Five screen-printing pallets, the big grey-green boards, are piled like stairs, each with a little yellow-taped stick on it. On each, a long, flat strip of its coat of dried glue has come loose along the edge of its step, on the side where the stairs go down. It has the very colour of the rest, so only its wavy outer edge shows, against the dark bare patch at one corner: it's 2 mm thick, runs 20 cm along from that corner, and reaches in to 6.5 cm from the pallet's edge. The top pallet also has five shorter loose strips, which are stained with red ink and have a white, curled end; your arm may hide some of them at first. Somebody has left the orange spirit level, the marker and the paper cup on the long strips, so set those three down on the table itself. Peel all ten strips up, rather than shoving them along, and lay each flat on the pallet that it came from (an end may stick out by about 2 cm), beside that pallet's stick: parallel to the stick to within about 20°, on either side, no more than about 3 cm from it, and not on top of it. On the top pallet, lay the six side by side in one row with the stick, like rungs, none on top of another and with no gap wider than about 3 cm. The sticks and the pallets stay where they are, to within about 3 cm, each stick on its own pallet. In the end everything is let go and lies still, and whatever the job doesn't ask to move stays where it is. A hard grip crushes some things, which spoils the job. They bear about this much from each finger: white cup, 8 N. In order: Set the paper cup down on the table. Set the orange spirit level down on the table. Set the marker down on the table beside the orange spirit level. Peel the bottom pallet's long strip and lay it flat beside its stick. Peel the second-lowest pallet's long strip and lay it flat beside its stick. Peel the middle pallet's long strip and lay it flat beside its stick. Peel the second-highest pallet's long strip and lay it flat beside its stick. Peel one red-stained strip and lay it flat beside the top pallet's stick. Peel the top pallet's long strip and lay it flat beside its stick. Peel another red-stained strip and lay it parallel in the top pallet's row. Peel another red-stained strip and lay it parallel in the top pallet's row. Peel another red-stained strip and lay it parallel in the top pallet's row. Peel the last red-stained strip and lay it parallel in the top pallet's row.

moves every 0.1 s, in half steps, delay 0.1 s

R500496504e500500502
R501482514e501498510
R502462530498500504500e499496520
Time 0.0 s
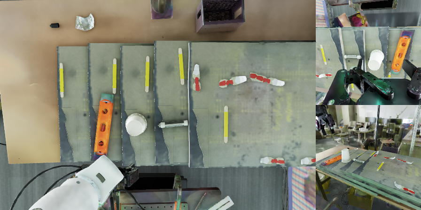C594 R477692196523597504403523502088e495596082

R507436550496500506500e500494536
R515412567495500508500e499494552
R524392583493500511500e503492568
R532376592491500513500e503492582
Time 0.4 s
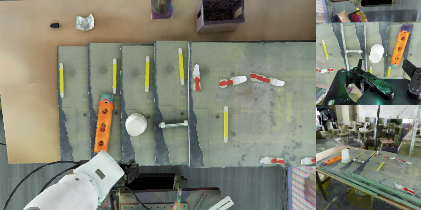C594 R479682203521598505402521502088e495595086

R541366598489500515500e508494594
R551356599489500517500e511496604
R563352598489498517500e517500611
R572350591489498517500e522504615
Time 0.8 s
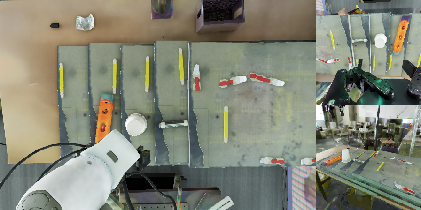C594 R486661216516599504401516503088e496595095

R582352583491498519500e526508615
R589358572491498519500e530512614
R594366560493496518500e533516610
R595374548493496516500e535520606
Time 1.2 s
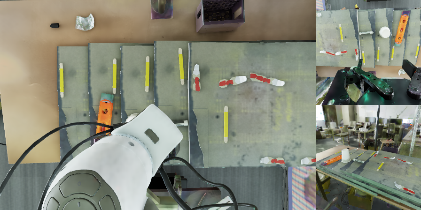C594 R498643225510599502401510503088e499595106

R593386538495496516500e537522600
R584400528497496514500e536524594
R576416521497496512500e534526584
R563432514497494512500e533524572
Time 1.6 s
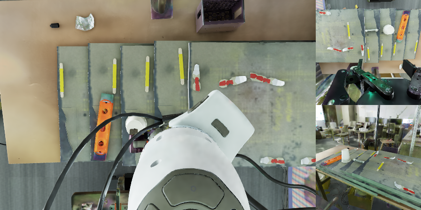C594 R515625229504600501400504502088e504597117

R547446509499494510500e528522560
R529464508499496508500e521518547
R513478507498496506500e514514533
R502488506498496506500
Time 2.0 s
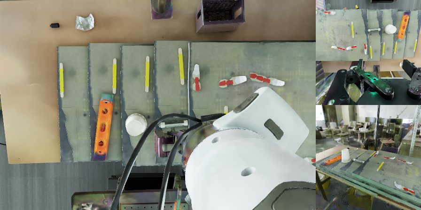C594 R521619229502600501400502501088e506599123

R498494504498496504500
R498496502
R498496500
R500496498
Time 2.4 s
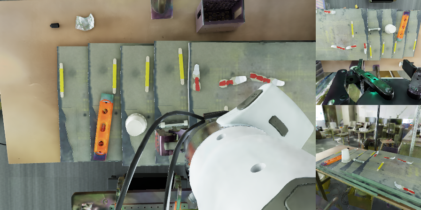C594 R521618230501600501400501501088e507600124

hold
hold
hold
hold
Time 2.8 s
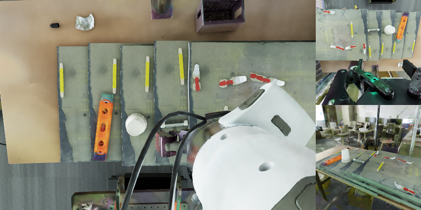C594 R521618230500600500400500500088e507600125

hold
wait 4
R498504502e500500498
R493518509e498498496
R483540521e494498494
